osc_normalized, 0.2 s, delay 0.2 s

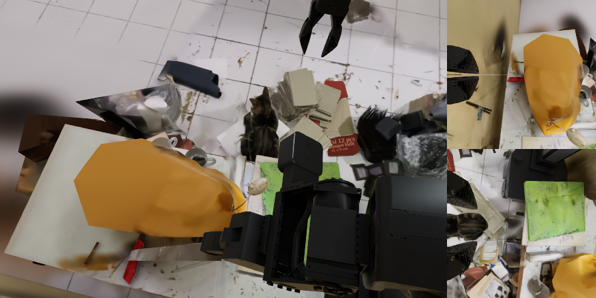R 342 -544 308, 5 48 -87, 99 8 10, 49. L 510 61 531, 48 4 -88, -88 7 -47, 2. Camera 481 103 1050, 7 -38 -92, -98 -19 0

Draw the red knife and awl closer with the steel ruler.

[0.000, 0.000, 0.000, 0.000, 0.000, 0.000, -0.07, -0.054, 0.005, 0.048, 0.003, 0.051, 0.000, 1.00]
